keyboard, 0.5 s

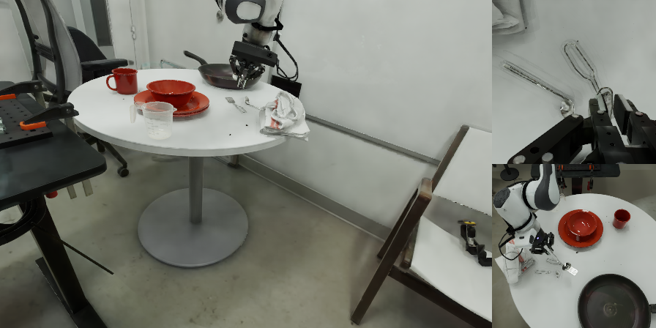R 12 249 946, -16 94 31, -98 -17 2, 15. Camera 353, 6 53 85, 99 -11 0

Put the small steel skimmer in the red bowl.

> a60 r20 s30 k9 e3 j1 x15
